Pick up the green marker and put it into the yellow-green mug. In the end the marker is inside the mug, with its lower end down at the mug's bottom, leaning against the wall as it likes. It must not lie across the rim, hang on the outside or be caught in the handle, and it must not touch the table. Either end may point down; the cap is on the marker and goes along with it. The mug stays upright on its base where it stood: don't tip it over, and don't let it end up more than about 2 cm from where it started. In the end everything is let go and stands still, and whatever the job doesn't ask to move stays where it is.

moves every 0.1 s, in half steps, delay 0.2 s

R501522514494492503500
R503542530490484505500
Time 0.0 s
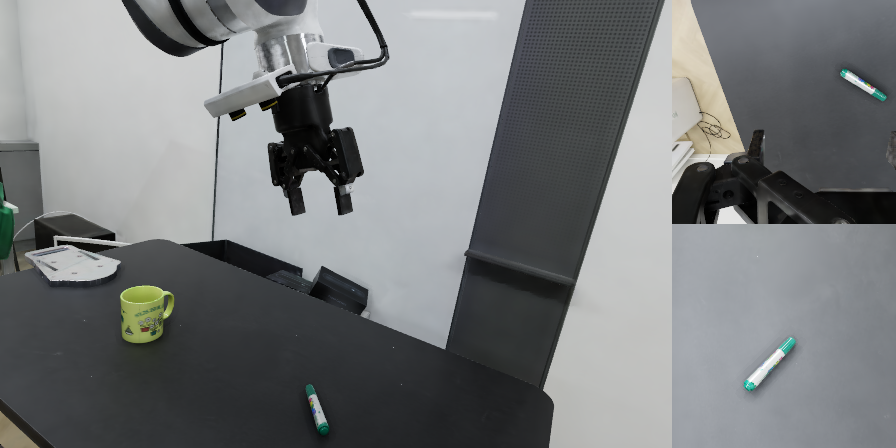C517 R501540383529595489433528569088e419435298

R505564548485476508500
R511576562482472508500
R515580569481470509500
R519582574481468509500
R520582576481468509500
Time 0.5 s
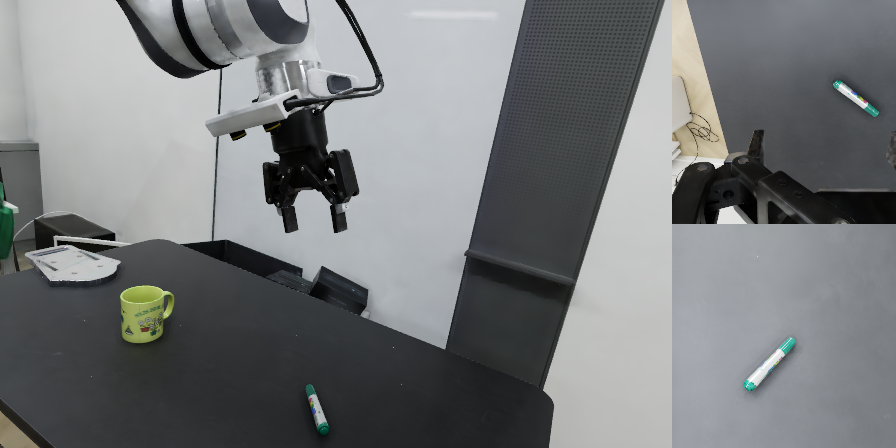C517 R499551388526595484425530559088e425436306

R520578573481468509500
R520578573482468511500
R520580573482466511500
R520578570481468512500
R518582569481468512500
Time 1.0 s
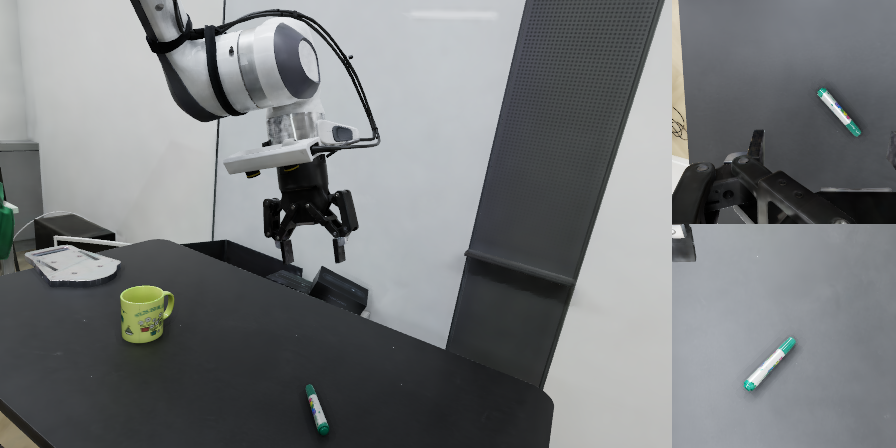C517 R500566398523595478414530540088e438441322

R520582567481468512500
R518580563481468512500
R518582560478468512500
R518582557478468512500
R519582556479470514500
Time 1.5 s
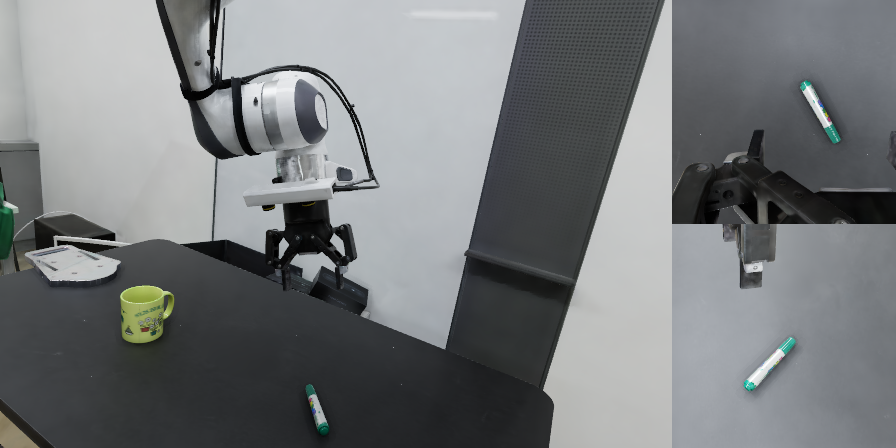C517 R501582408520594473406526521088e449450336

R519586553479470514500
R519588550479470514500
R519586547479470514500
R517590543481470515500
R519590539481470515500
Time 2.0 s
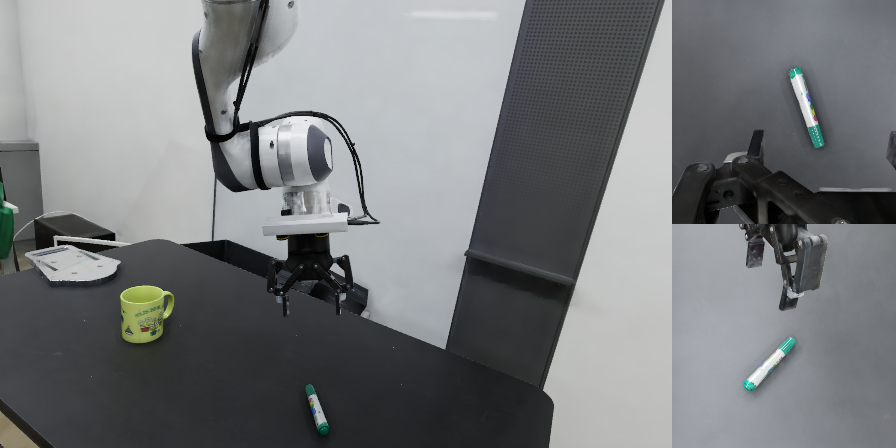C517 R502599415516593466402518501088e457463348

R518586536482470516500
R518562530486478512500
R517552523488480510500
R516542518489482506500
R515536514489484506500
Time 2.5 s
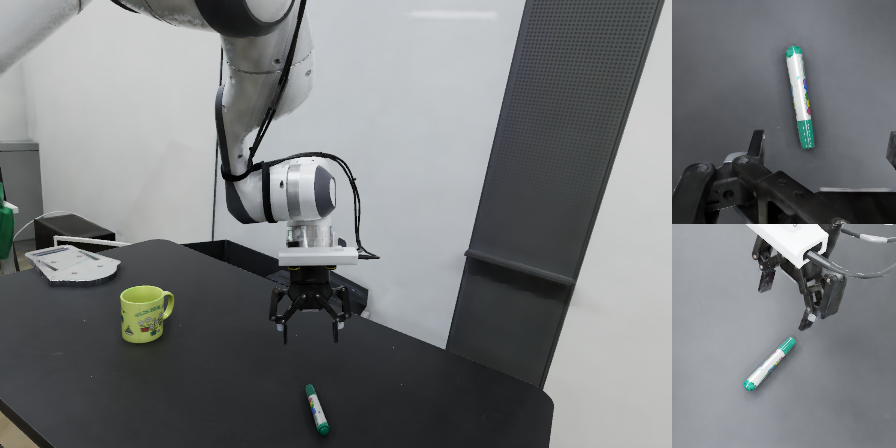C517 R503614419513591461401508485088e463477357

R512532511490486505500
R512526511492486506500
R513520509493488505500
R512516508494490503500
R512514508493490502500
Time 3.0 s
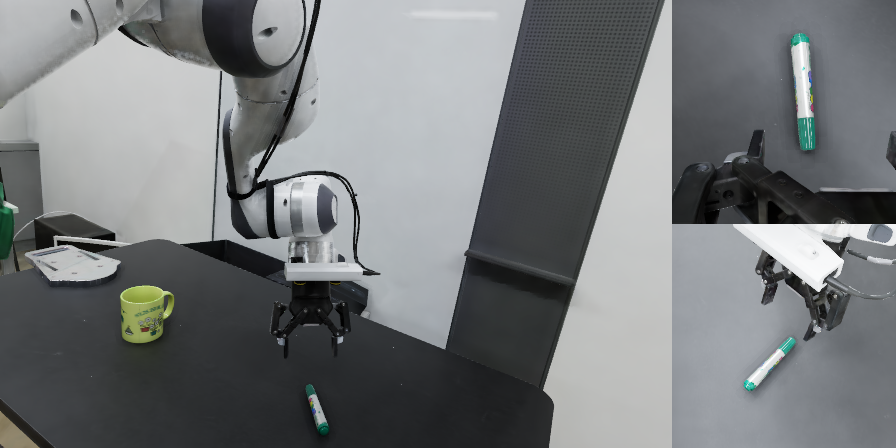C517 R503621419512590459402503478088e465484360

R510514507493490502500
R510514507493490502500
R509508508494492500500
R509502508494494500500
R509496508496496499500
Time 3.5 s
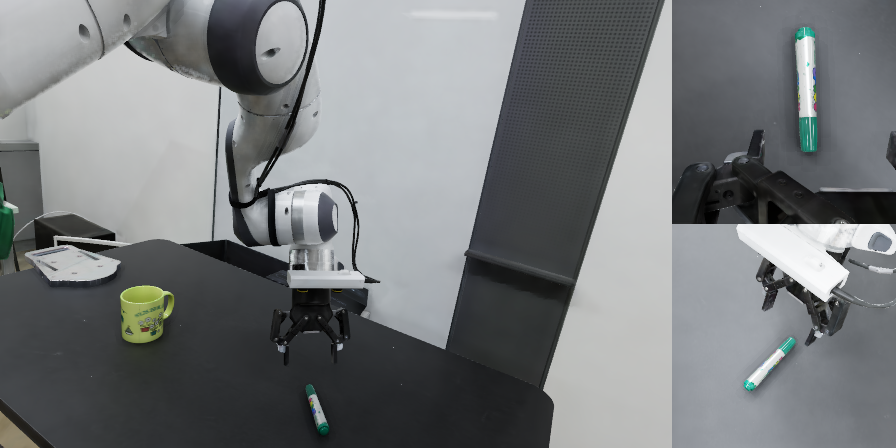C517 R504625419511590457403500475088e466487361

R510494507
R510494507
R509494505
R507496507
R504498504
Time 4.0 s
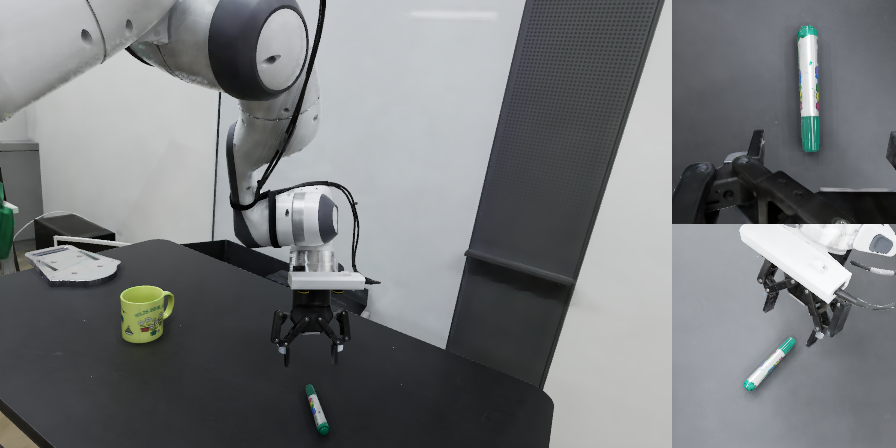C517 R504624419512589457403500474088e466488361

hold
hold
hold
hold
hold
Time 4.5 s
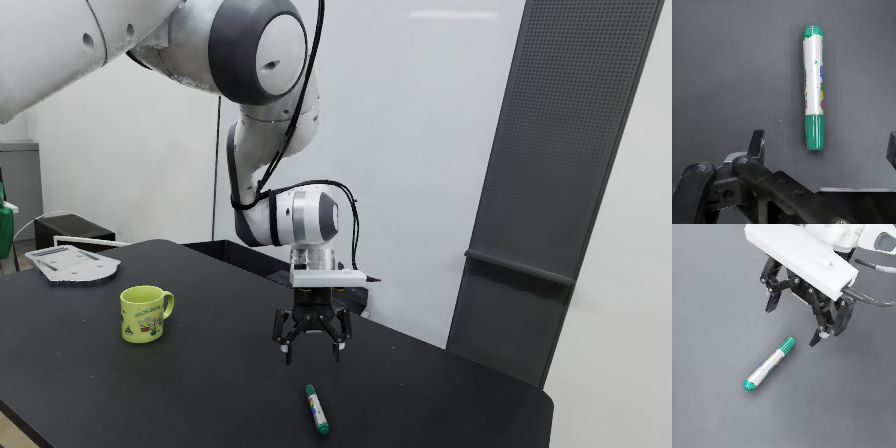C517 R505624420513589456404500473088e466489362

hold
R500516497
R501530496
R501542496
R503544497
R506542500
R506536503
R509530505
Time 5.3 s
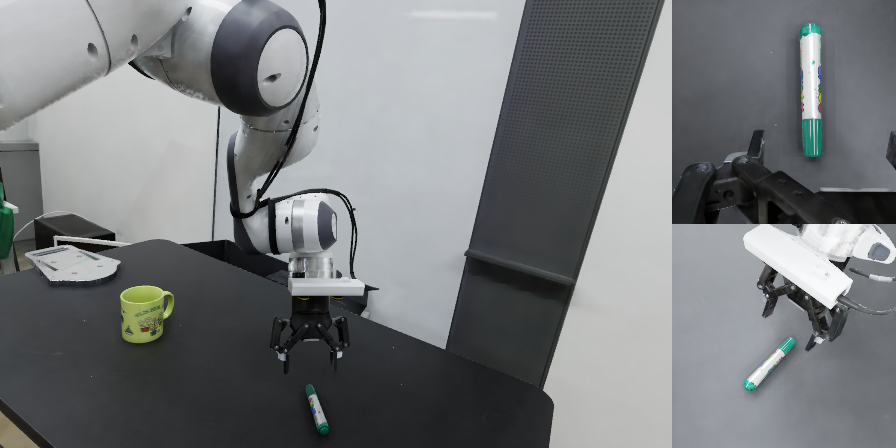C517 R504630418512588454404499473088e466492363

R507522507
R507520507
R507522507507500498500
R507524507506500497500
R507520507504500498460
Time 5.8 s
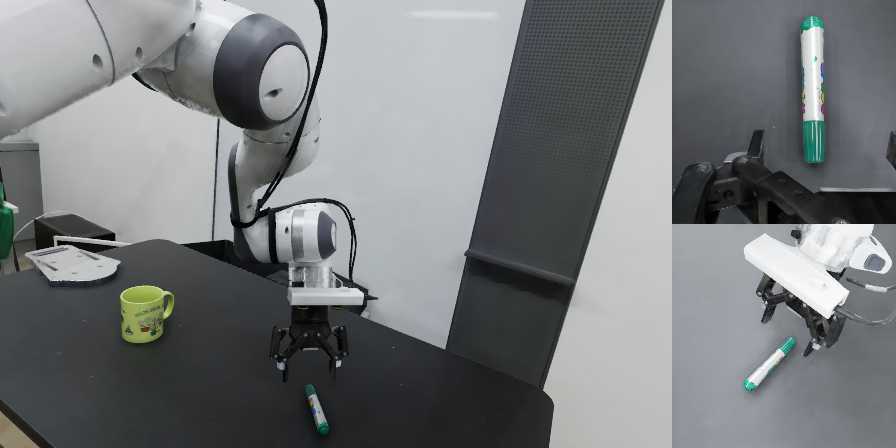C517 R504633418512588454404498473088e467495363

R507516507504502498460
R506510508506502497460
R507508507506500497460
R506506505506500497460
R505506507506500497460
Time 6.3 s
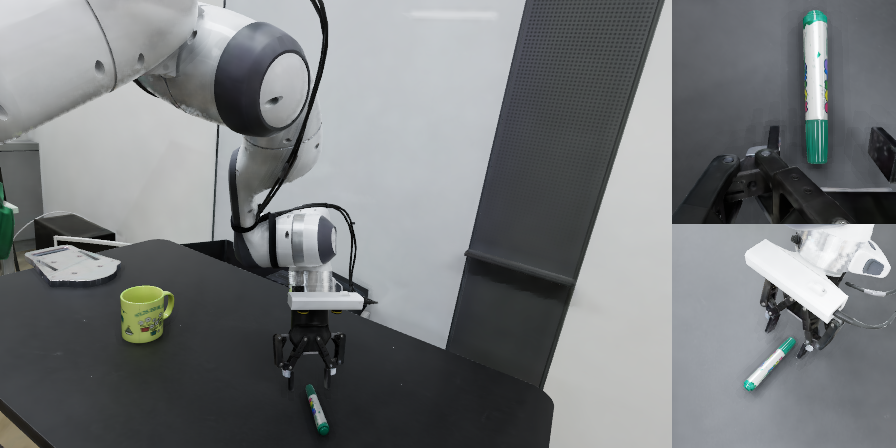C517 R504635418512588454404498472058e467496364

R503506503504502498460
R500504500501502499460
R499502499501502499469
R496500499500502500478
R496500499500502500484
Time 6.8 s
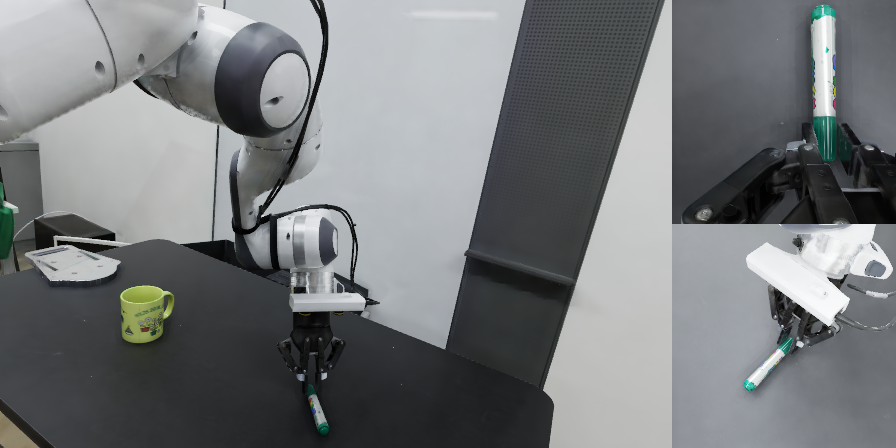C517 R506635419512589456404500472016e467496364

R496500499500502500484
R496500499500502500484
R496500499
R496500499
R496500499
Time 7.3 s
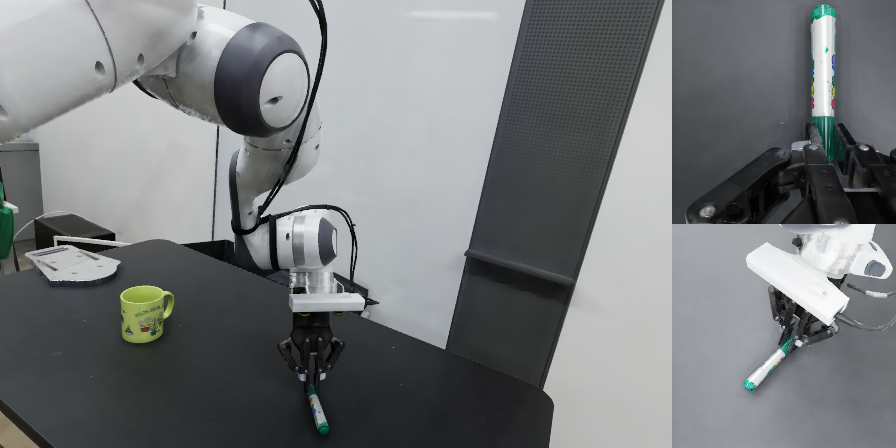C517 R505635419513589456404500473016e467496364

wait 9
R494476500501498501490
R490452502
R471418511514486505490
R454386520527474509490
R432370524536466514490
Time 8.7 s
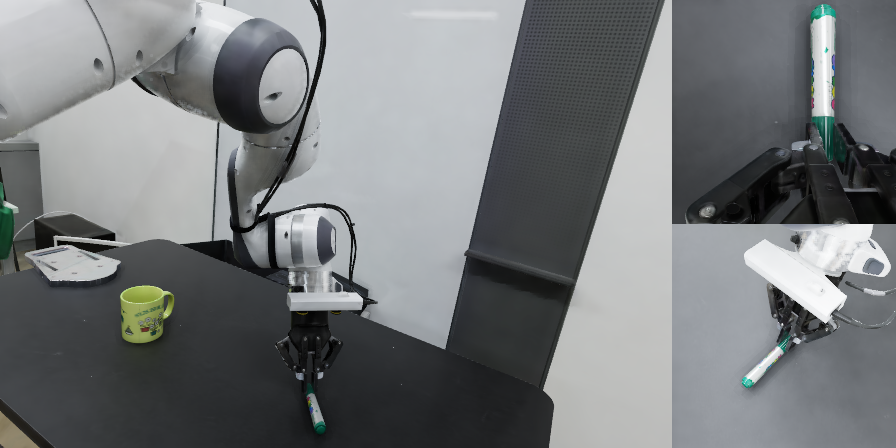C517 R503634420512590458404500473016e466491362

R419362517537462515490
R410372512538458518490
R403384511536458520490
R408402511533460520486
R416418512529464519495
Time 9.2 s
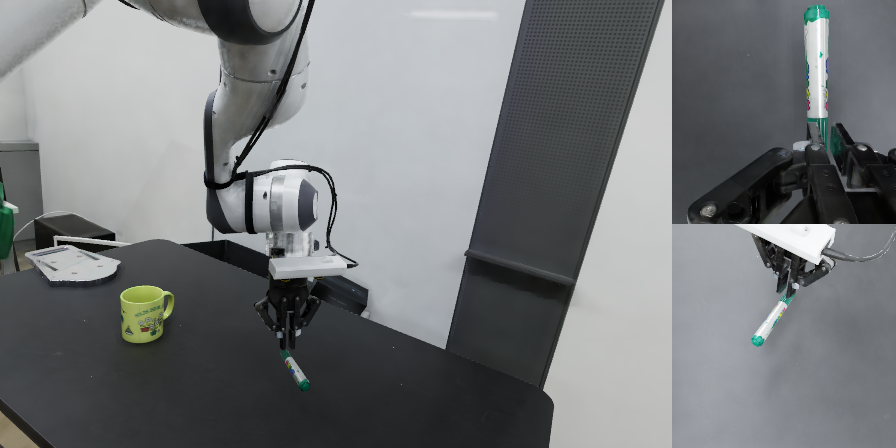C517 R487615429509598483411500454005e464473353

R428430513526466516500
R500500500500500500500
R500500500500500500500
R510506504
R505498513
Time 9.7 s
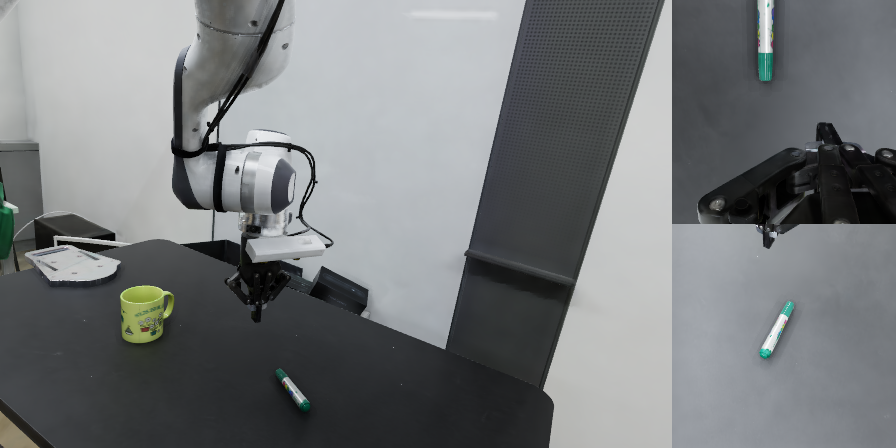C517 R475608429502600494416499446000e462463346

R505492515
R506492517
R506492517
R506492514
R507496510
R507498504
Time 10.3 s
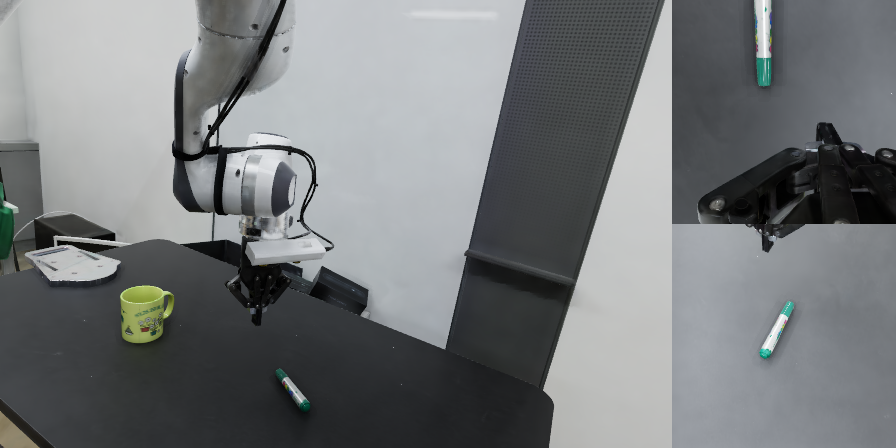C517 R475608430502600495416499446000e462464347

R506502500
R503502497
R503504497
R501504496
R503502497
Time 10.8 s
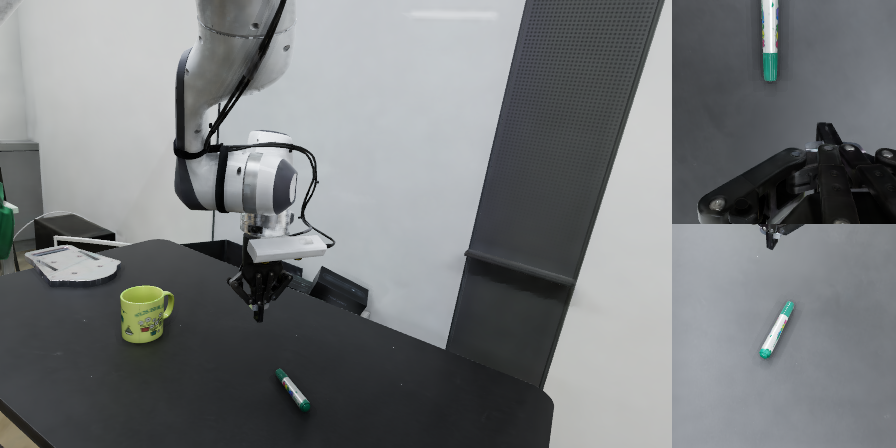C517 R476607431502600495416499445000e462464347

hold
hold
hold
hold
hold
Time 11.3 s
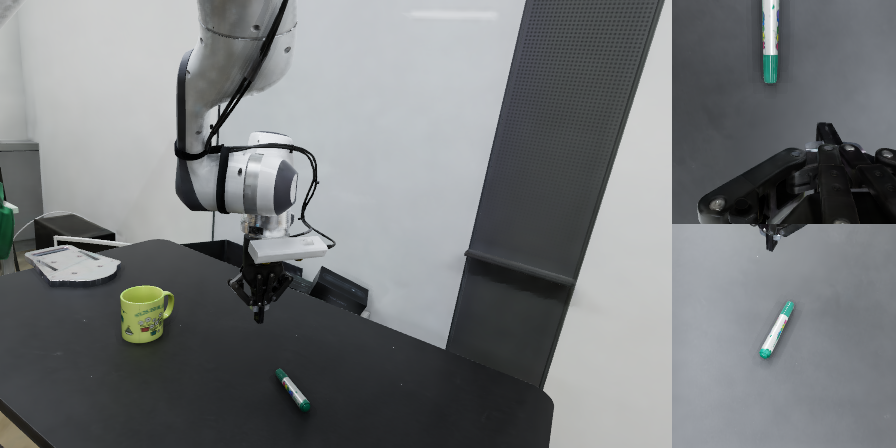C517 R476607431502600495417499445000e462464347

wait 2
R511510500493500496540
R523520499487500491540
R538534503478502485540
R550548508471502479540
R537542513479504481540
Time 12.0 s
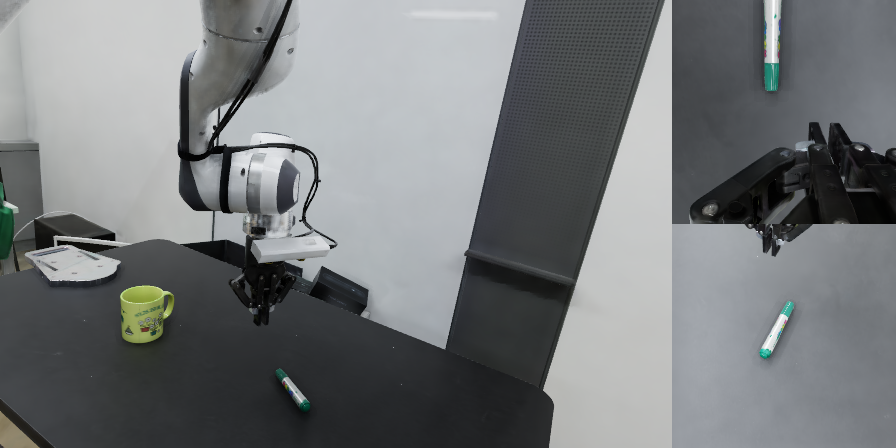C517 R479609429505599489418498443020e463467349

R533546517479504481540
R532546513481506480540
R534542510479506478540
R526532513485506484534
R518528513488504483526
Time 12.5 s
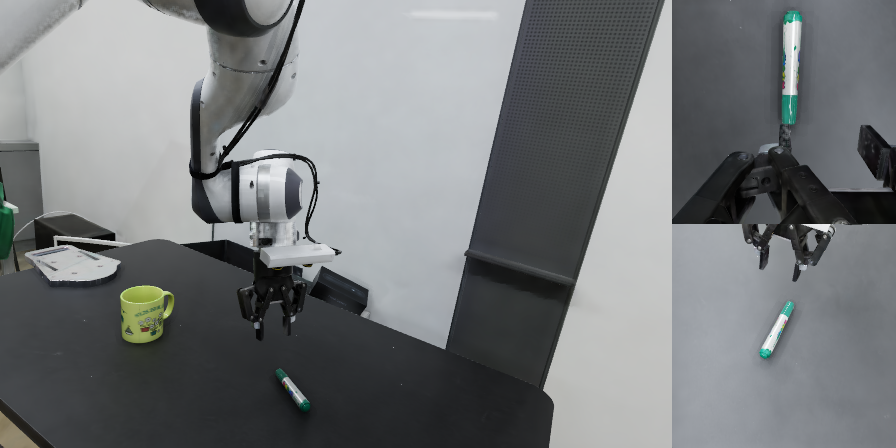C517 R485616429514596474418497443063e462475356

R515524511489504485517
R513522509489504485508
R512522508491504486500
R510522509491504486500
R509520508491504486500
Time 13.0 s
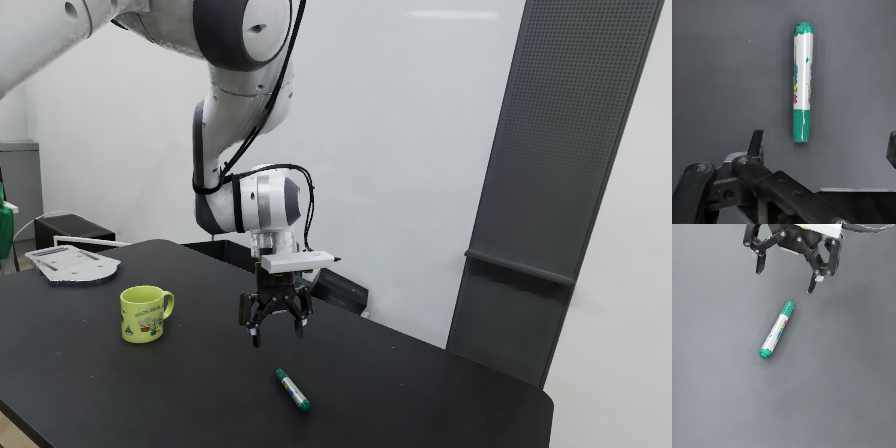C517 R488621429519592467417497444088e461482361

R509520508491504486500
R507516510495504487500
R505510510498504490500
R505504510500504492500
R505500507500504492500
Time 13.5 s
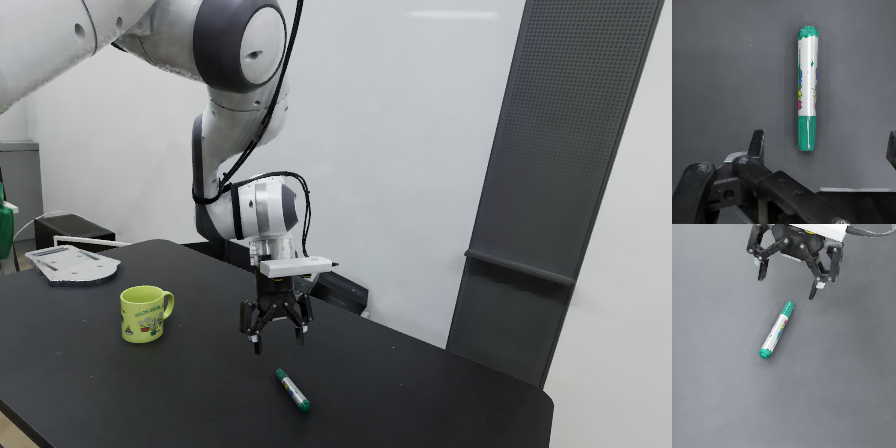C517 R489625429522590462417497444088e459486364

R505498507500504492500
R502498507500504492500
R500498506501502493500
R499500504
hold
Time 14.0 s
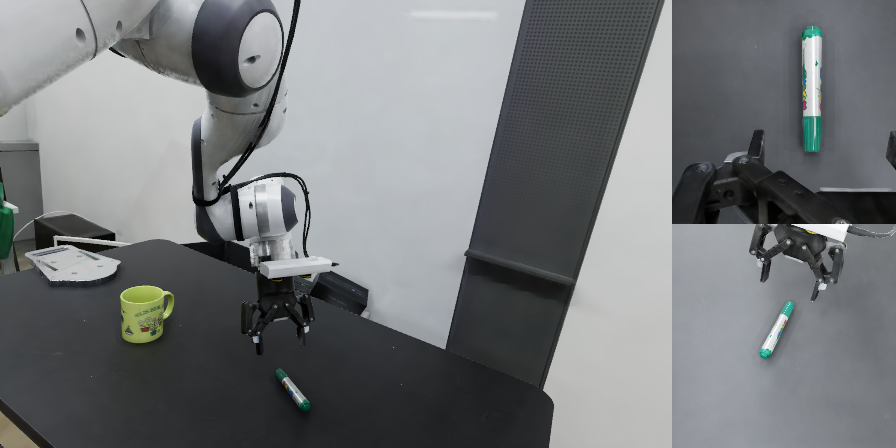C517 R489624430524589462417499445088e458487365

hold
hold
hold
hold
hold
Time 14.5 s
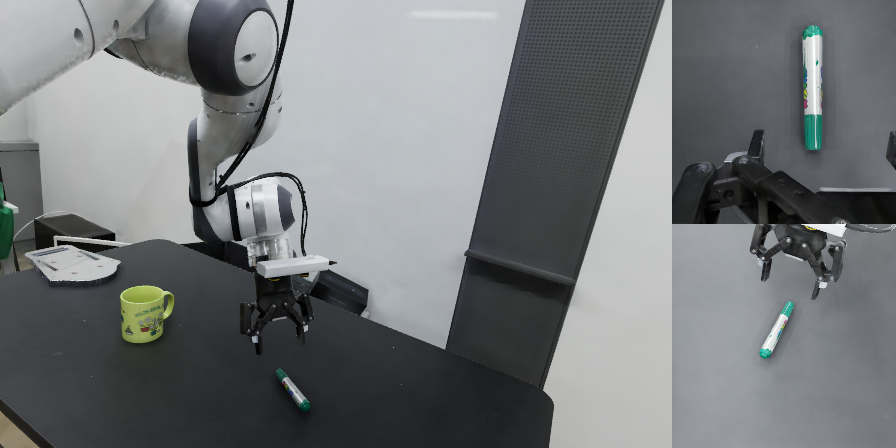C517 R489625430525589461416500445088e457487366

hold
R499518499
R500532497
R501542496
R503546497
R504542498
R504536501501502501500
R504530504
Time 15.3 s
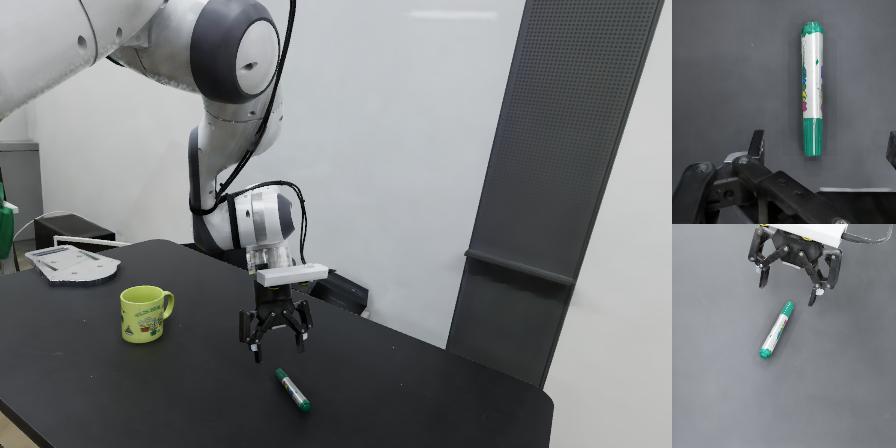C517 R489630428525589461417499445088e458490367

R505522507
R502520507
R502522507
R502522504
R502518504503502500460
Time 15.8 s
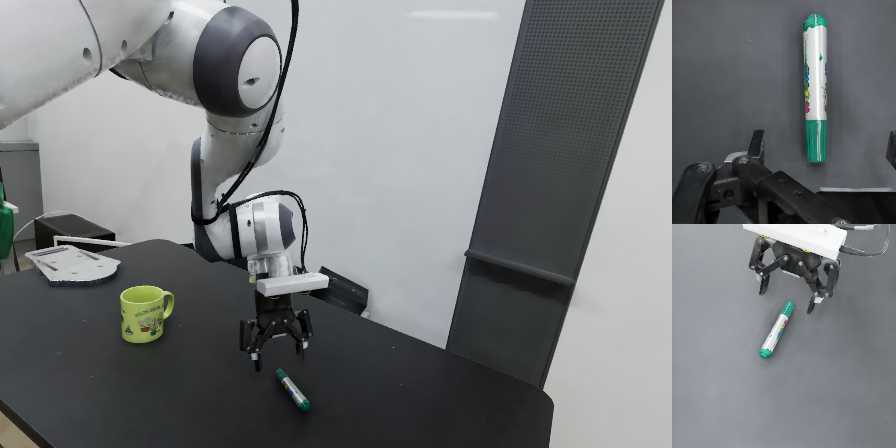C517 R490633428525589461416499446088e458493367

R503514506503502500460
R502510507503500500460
R502508507503500500460
R500506506503500500460
R500506506503500500460
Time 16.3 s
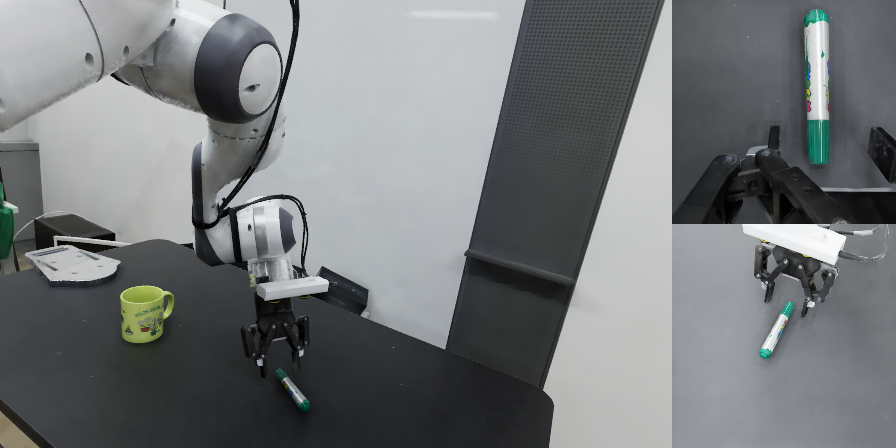C517 R490635428524589461416499446058e459494368

R500506503501500499460
R501504501501500499460
R501504501500500500470
R500500500500500500479
R500500500500500500484
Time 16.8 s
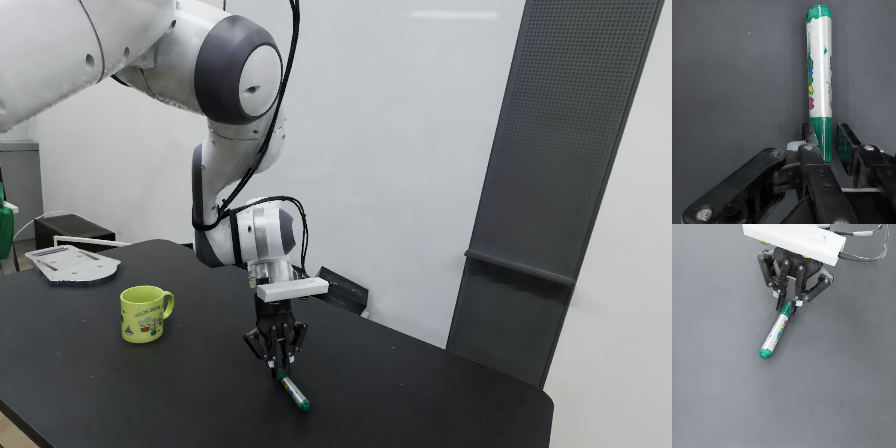C517 R490636428524589462416500446016e459494368

R500500500500500500484
R500500500500500500484
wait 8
R496476502
R492454503501498501490
R473420508513490509490
R454388512523484519490
R428370507531476528490
R414362496532472533490
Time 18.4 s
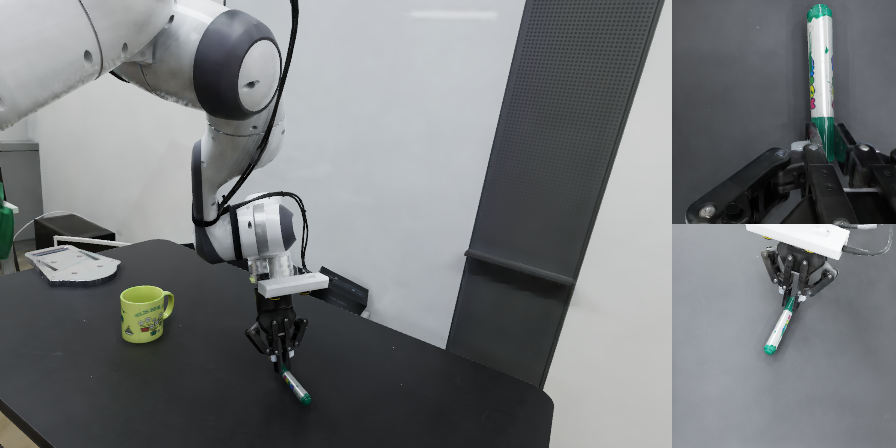C517 R489631433524592468417502444016e459489365

R402368488533470536490
R395380484533470536490
R386392485530470536490
R383402488530468536490
R389416490527470533490
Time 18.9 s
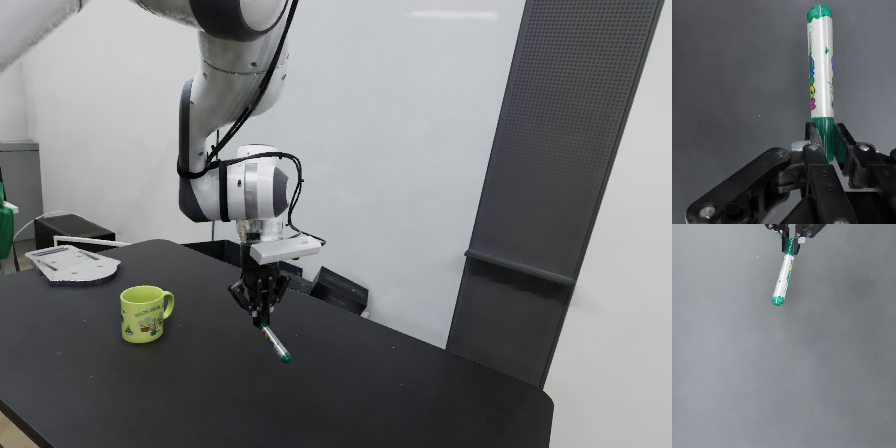C517 R472611441508599493427501432016e461472354

R399426491524472530490
R415438489519476526490
R418444492519476526490
R416446496519476526490
R421448498519476523490
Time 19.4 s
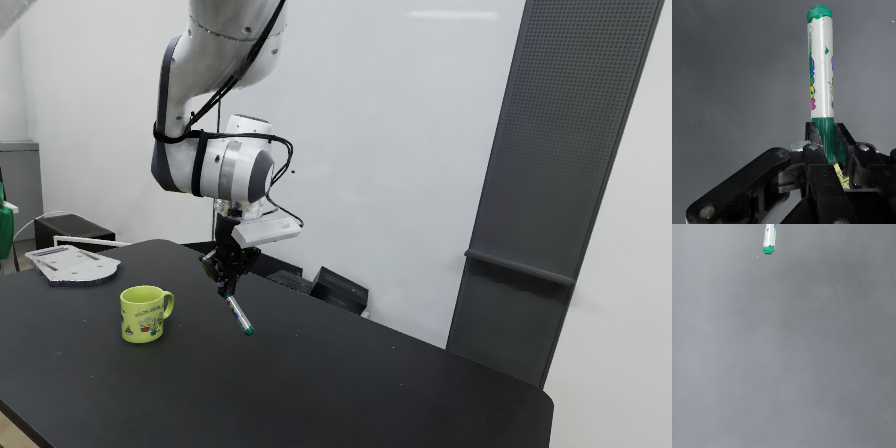C517 R454600445488599509437499422016e464465346

R418452500519476526490
R412456503520476529490
R415462506518478528490
R411464511518478530490
R407466515520476532490
